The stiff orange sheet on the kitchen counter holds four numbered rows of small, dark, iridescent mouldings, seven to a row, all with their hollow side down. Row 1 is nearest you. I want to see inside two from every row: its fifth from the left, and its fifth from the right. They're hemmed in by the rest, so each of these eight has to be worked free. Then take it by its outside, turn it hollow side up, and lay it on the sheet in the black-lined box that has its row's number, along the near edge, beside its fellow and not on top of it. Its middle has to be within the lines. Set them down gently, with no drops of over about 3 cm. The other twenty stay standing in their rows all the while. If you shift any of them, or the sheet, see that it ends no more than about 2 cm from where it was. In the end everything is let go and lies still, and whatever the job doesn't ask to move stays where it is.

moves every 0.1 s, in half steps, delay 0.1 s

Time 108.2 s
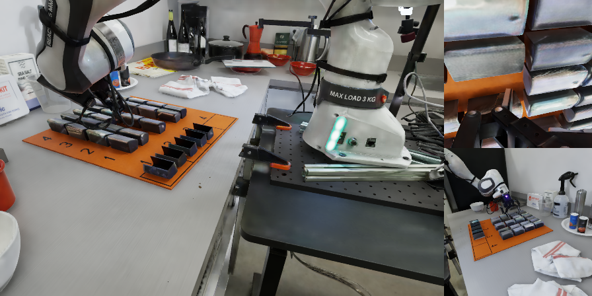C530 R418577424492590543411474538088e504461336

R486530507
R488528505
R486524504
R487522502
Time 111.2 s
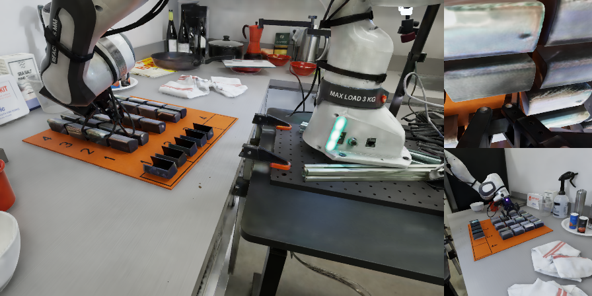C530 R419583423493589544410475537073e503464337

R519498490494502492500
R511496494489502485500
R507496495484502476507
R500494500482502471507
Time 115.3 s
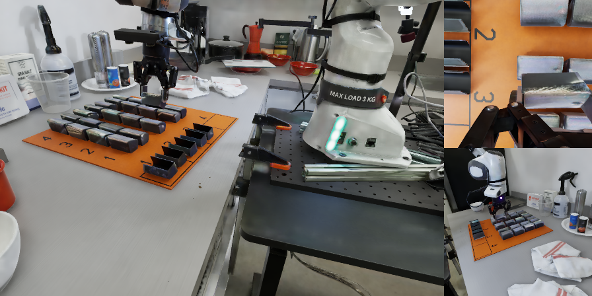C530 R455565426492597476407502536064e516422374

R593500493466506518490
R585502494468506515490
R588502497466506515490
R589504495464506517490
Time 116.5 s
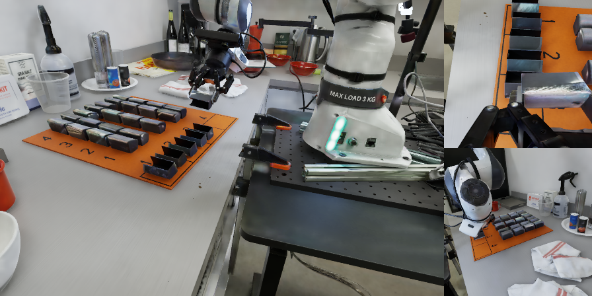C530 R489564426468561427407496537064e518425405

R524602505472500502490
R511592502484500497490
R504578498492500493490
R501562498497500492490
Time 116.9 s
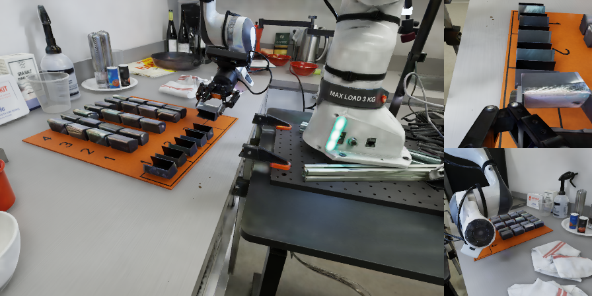C530 R493573427465548419407496538064e512439417

R501548498499500492490
R503542500499502492490
R506538500499504492490
R508538499499506492490
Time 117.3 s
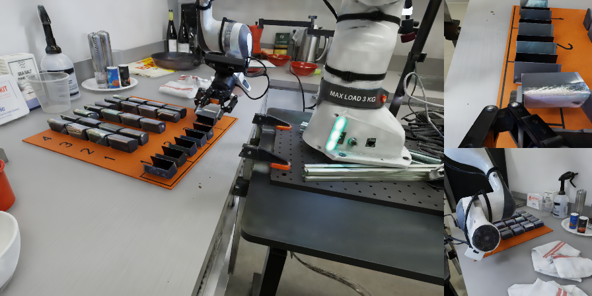C530 R492577426467547418407497536064e510443418

R510538498499506492490
R510538498499506492490
R510538498501504493490
R508536497501504493524
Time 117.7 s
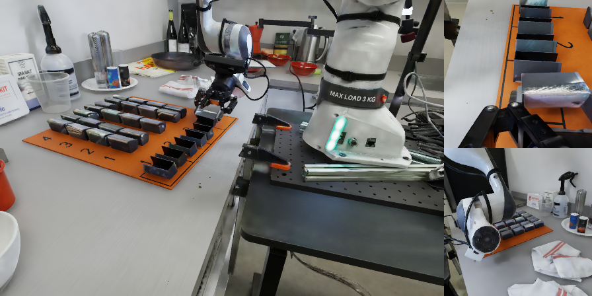C530 R492578426467547418407497536064e509444419

R505536494499504492524
R507534495504504490523
R508532497506506490515
R510532498520506483506
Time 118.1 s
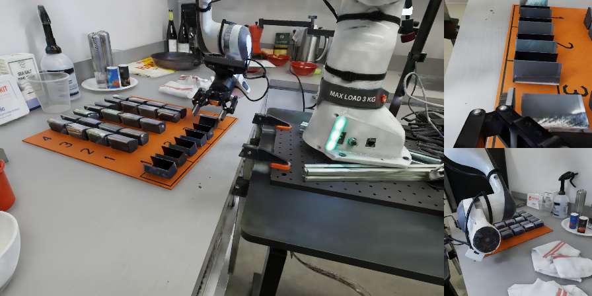C530 R491578426467547418407496536085e509444418

R511530499534506476500
R512528495546506471500
R514518491550506470500
R513512488553508469500
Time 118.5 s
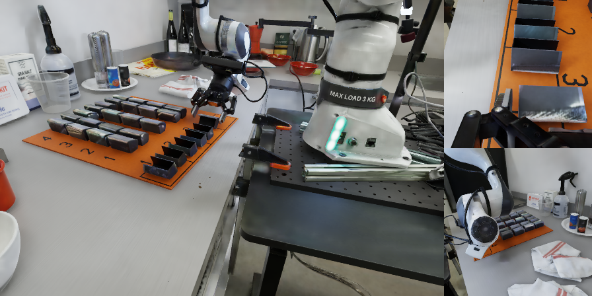C530 R491581427470559425406496535088e508440412

R516508490553510469500
R524506494553512469500
R527504497553514469500
R528502501555514471500
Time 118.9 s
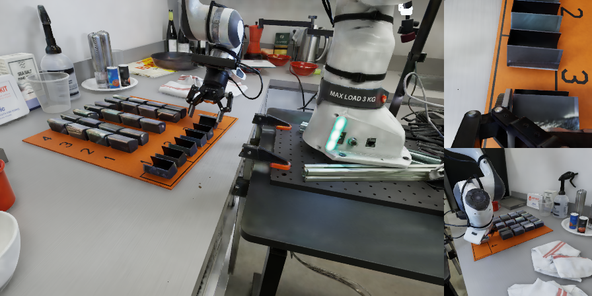C530 R489581427478579443406497533088e510430398

R531500503555514471500
R532498506555514473500
R533498508555512473500
R533500510555512473500
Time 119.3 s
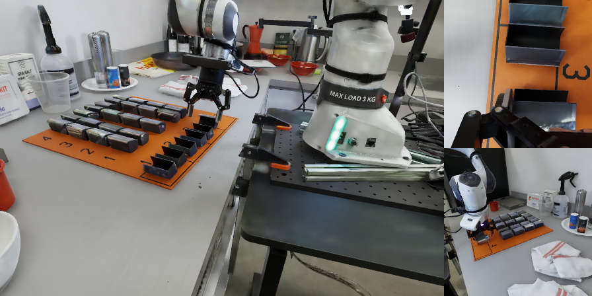C530 R489581427486592465406498533088e514424385

R533500510556512475500
R534500513552512476500
R532500515547512480500
R532502518534512485500
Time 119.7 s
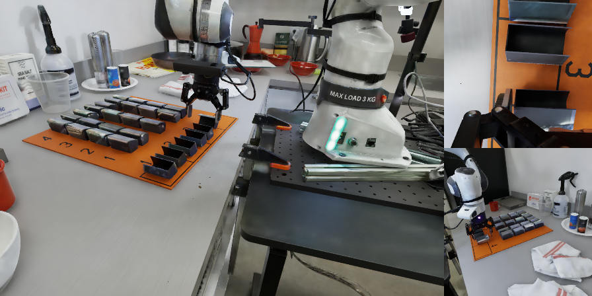C530 R490581426495599487406500533088e516422375

R533504520525510490500
R533504526518510492500
R532504528517510493500
R530504526515510495500
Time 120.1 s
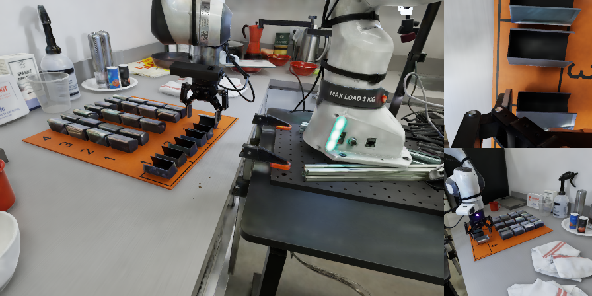C530 R490580425498600494406500534088e516422370

R529504525514510493500
R525506517511508494500
R516504509508506497500
R507502504
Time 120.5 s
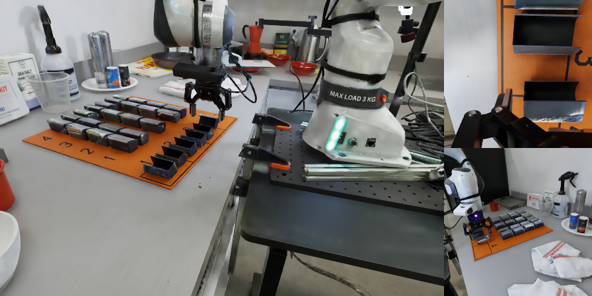C530 R493581428500600498407500537088e515423370

hold
hold
hold
hold
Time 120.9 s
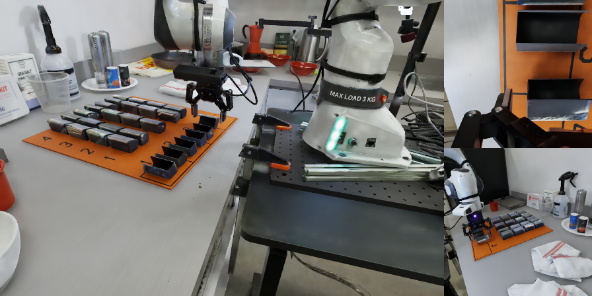C530 R494581428501600501408500538088e515424368

hold
R498498506499498502500
R497498513497496500500
R499498520497494500500
R497498524497492500500
R497500521497492500482
R497502516497492500482
R498502511497492500467
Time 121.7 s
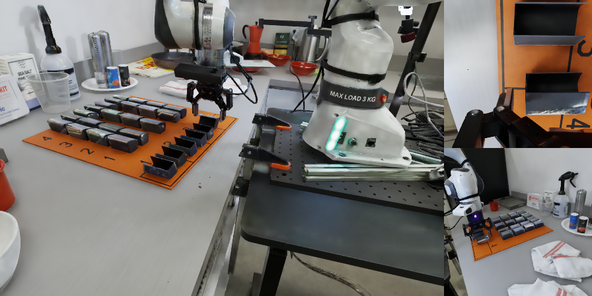C530 R494581430500600501408500538080e515424369

R498502509497492500476
R496496507496492499485
R496492507494492500487
R496488505482494506487
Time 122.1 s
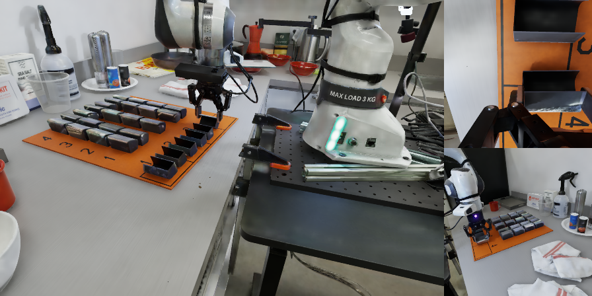C530 R494581431500600501407500537064e515424370

R496486499467496511487
R495486496453498517490
R491484498446500522490
R491482495444500525490
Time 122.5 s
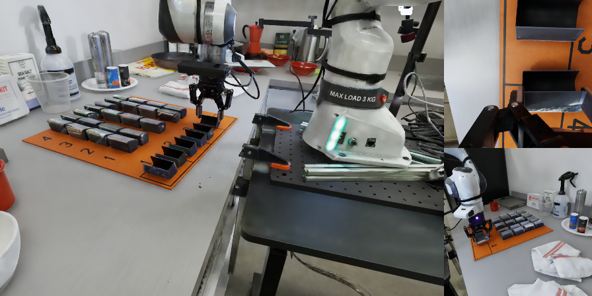C530 R495581431497599489407502537064e515423375

R490482494445500527490
R488484487445498527490
R489488482446498525490
R493494478445496524490
